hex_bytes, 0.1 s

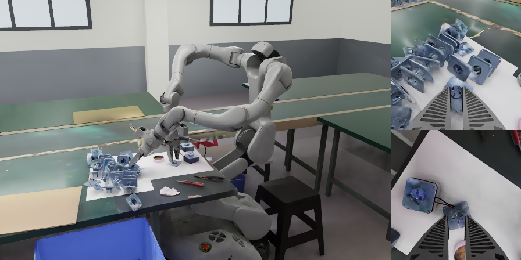R -116 796 1734, 4 100 -1, -60 1 -80, 38. L -328 789 1653, -60 76 24, 38 1 92, 25. Camera 827, 0 34 94, 100 0 0

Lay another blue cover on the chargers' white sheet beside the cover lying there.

79580872E8018258835B082881270979B81885BD53
